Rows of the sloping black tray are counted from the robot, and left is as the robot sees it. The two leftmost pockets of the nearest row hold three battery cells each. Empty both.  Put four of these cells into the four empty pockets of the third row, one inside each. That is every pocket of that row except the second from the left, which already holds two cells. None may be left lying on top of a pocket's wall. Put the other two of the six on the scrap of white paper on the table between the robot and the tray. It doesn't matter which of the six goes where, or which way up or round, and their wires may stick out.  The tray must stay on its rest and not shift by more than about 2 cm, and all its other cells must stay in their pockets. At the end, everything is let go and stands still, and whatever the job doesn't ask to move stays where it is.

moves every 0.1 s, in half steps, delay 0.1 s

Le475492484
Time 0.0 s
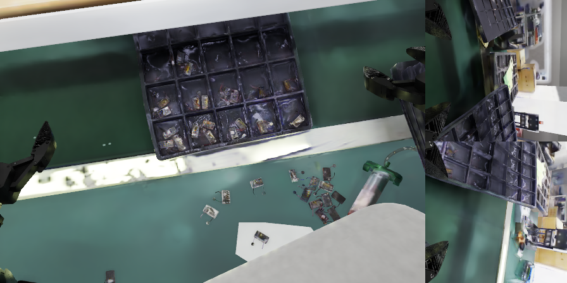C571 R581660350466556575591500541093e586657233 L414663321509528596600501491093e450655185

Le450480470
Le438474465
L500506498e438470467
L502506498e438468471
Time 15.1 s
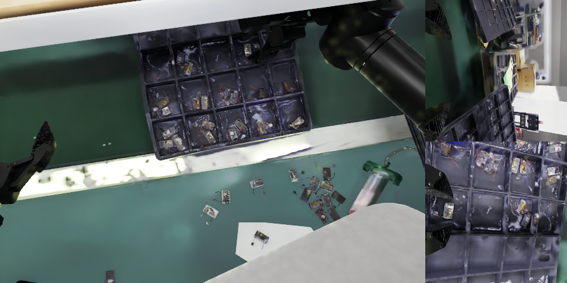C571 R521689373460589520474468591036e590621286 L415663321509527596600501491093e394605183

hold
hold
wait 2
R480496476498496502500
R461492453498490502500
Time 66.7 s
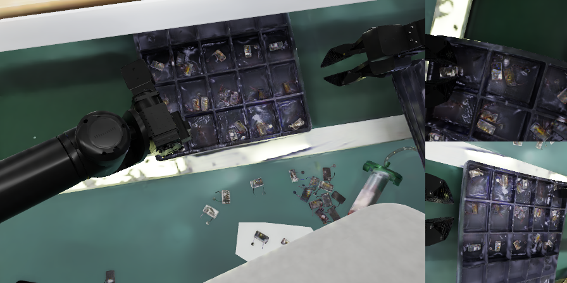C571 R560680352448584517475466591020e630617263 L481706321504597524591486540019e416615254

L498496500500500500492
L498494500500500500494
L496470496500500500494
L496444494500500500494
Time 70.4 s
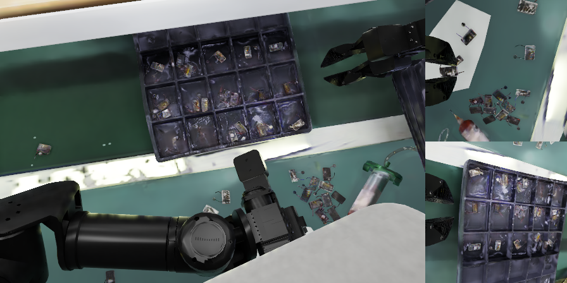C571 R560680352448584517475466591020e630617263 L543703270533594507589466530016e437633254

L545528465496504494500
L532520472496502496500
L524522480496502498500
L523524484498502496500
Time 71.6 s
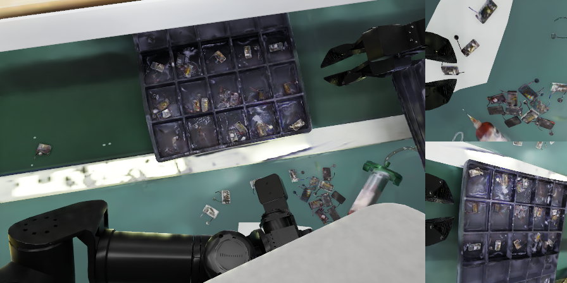C571 R560680352448584517475466591020e630617263 L553713261539592502588462528026e444640250

L504476500500500500492
L504488502500500500493
hold
L504498500
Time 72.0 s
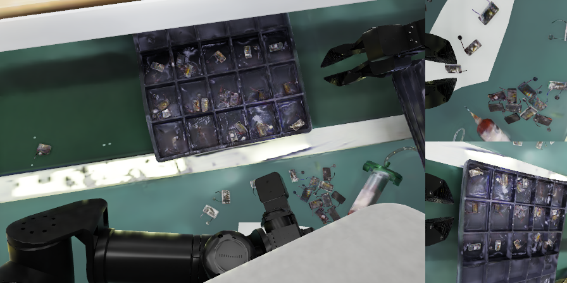C571 R560680352448584517475466591020e630617263 L553710261538593502589463528021e444639251

L502498500
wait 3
L502476502
L504454502
L510434505
L510428503
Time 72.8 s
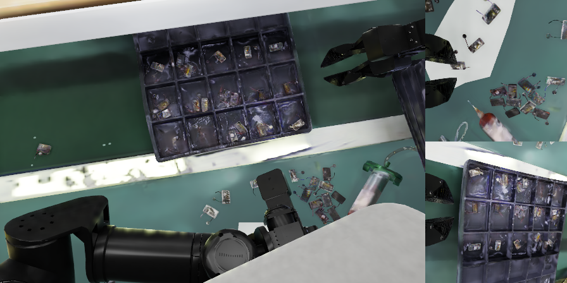C571 R560680352448584517475466591020e630617263 L553706261538593502589464529020e444639252

L508452503
L504482502
hold
hold
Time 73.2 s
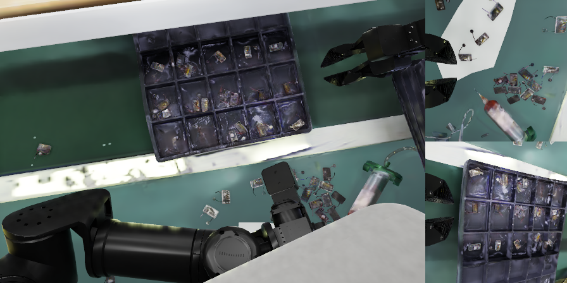C571 R560680352448584517475466591020e630617263 L555697262538592502588463528020e445637254

hold
hold
hold
hold
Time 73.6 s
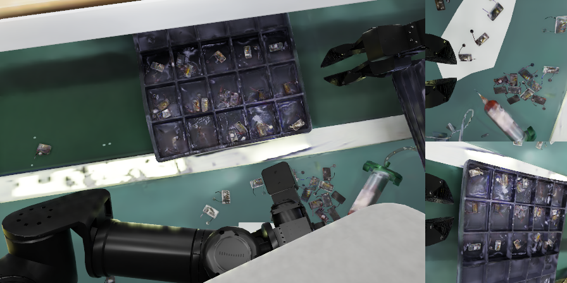C571 R560680352448584517475466591020e630617263 L554697262538592502588463528020e445637254

hold
hold
hold
hold
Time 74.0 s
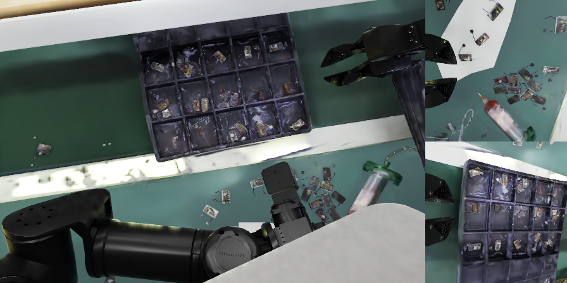C571 R560680352448584517475466591020e630617263 L554697262538592502588463528020e445637254

hold
hold
hold
hold
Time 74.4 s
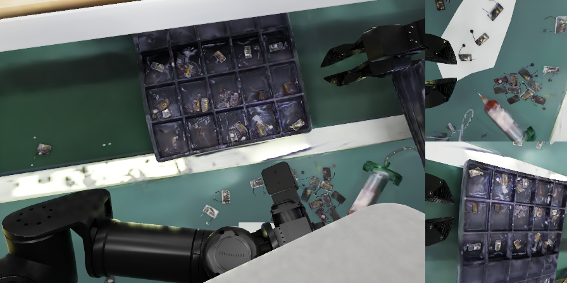C571 R560680352448584517475466591020e630617263 L554697262538592502588463528020e445637254

done
